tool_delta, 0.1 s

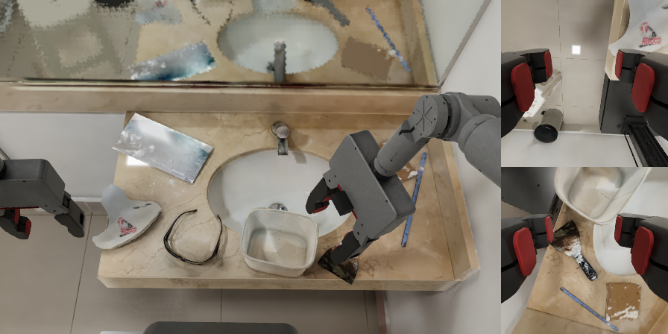R 183 998 387, -18 98 -1, -39 -6 92, 106. L -457 1024 400, -1 100 0, 100 1 -1, 106. Camera 1155, 1 88 48, 100 -1 0

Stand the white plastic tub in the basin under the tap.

R536495505490499534499 L500500500500500500500
